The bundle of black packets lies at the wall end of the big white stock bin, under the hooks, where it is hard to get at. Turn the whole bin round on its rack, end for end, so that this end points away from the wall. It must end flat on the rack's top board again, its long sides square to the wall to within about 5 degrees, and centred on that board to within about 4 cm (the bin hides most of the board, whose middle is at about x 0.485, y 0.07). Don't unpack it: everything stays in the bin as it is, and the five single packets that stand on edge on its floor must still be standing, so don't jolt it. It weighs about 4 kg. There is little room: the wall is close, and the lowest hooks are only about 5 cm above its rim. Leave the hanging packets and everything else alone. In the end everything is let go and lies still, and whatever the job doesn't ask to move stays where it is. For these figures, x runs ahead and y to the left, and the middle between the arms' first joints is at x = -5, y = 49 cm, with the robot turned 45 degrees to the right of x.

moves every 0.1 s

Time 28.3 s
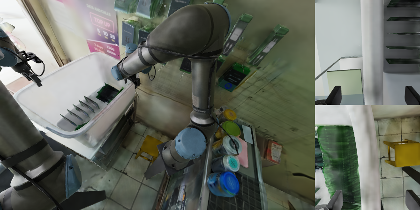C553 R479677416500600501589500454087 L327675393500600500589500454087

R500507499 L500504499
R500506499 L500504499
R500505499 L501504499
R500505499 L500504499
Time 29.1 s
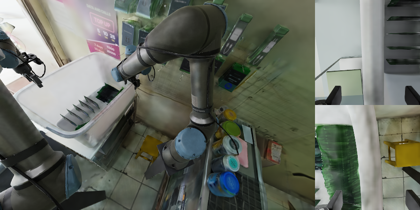C553 R479679416500600501589500454087 L327677393500600500589500454087

R501505499 L500503499
R501504499 L500503499
R501505499 L500503499
R501505499 L500504499
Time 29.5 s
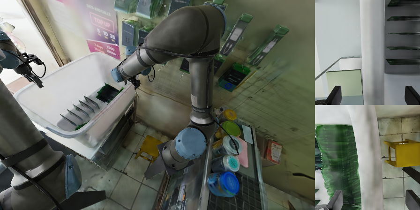C553 R479680416500600501589500454087 L327678393500600500589500454087

R501505499 L500504499
R501505499 L500504499
R501504499 L500503499
R501503499499500500460 L500502499500500500460
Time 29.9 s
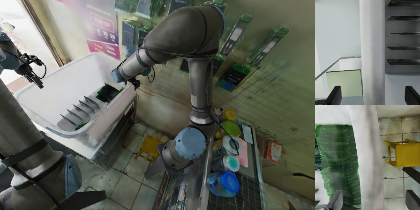C553 R479681416500600501589500454087 L327679393500600500589500454087

R501502499499500500460 L500501499500500500460
R501502499499500500460 L500501499500500500460
R501501500500500500460 L500500499500500500460
R500500500500500500460 L500500499500500500460
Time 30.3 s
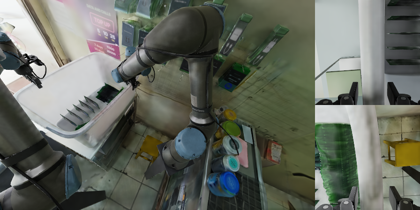C553 R479681416500600500589500454042 L327679392500600500589500454036

R500500500500500500460 L500500500500500500460
R501500500500500500463 L500499500501500500472
R501499499500500500475 L500499501501500500475
R501499499500500500475 L500499501501500500475
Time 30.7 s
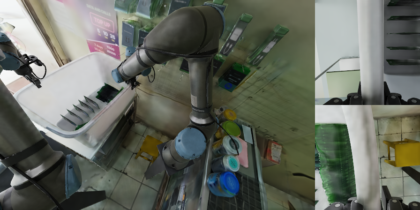C553 R479682416500600500589500454026 L327680392500600500589500454025

R501499499500500500474 L500499501500500500475
hold
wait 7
R500498501 L499499500
R500498501 L499498500
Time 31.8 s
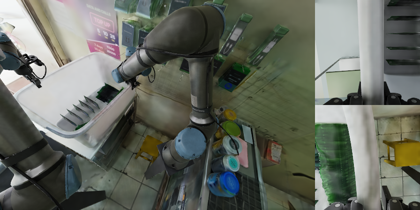C553 R479681415500600500589500454026 L327680392500600500589500454025

R500497501 L499497500
R500496501 L499495500
R500495501 L499494500
R500494501 L499492500
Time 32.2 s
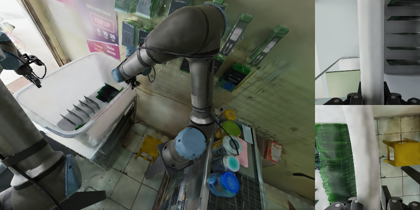C553 R480680415500600500589499454026 L328679392500600500589500454025

R499490501 L499487500
R499485501 L499482500
R499484502 L498481500
R499490503 L498487501
